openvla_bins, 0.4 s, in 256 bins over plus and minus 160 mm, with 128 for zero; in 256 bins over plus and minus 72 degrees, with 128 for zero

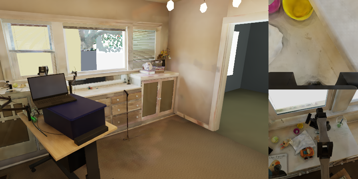R -1417 -117 2607, -40 85 35, -1 -39 92, 23. Camera 617, 0 -96 -27

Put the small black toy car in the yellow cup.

90 105 90 127 160 164 42
